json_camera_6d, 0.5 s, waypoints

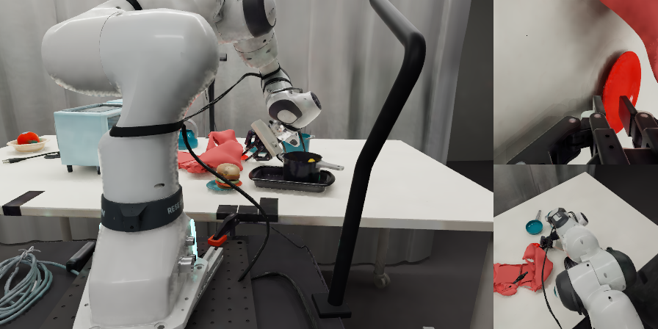R -1 -32 1249, -65 51 57, -55 -83 11, 21. Camera 338, 0 -96 -28
{"arm": {"position": [-0.001, -0.032, 1.249], "rotation": [-0.525, 0.239, -0.817, -0.548, -0.829, 0.110], "gripper": 0.021}}

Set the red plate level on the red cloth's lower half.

{"arm": {"position": [0.001, -0.032, 1.248], "rotation": [-0.526, 0.239, -0.816, -0.549, -0.828, 0.112], "gripper": 0.000}}
